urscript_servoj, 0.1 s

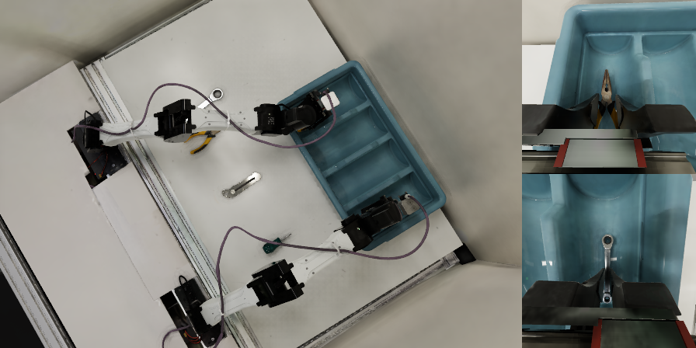R joints -2 147 127 -27 2 -1, 632 -332 34, 68 -5 -74, -4 -100 3, 11. L joints -28 160 142 -12 -26 -12, 652 37 46, 89 3 -45, 1 -100 -4, 37. Camera 294 -176 1340, 6 10 -99, 85 -52 0
servoj([-0.0276, 2.5652, 2.2098, -0.4718, 0.0312, -0.0211]) # right
rq_move(223) # right
servoj([-0.4874, 2.7981, 2.4748, -0.2117, -0.4589, -0.2160]) # left
rq_move(145) # left

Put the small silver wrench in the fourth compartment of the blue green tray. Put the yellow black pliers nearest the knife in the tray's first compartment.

servoj([-0.0292, 2.5624, 2.2130, -0.4623, -0.0057, -0.0234]) # right
rq_move(255) # right
servoj([-0.4844, 2.7951, 2.4556, -0.1675, -0.4179, -0.2124]) # left
rq_move(255) # left
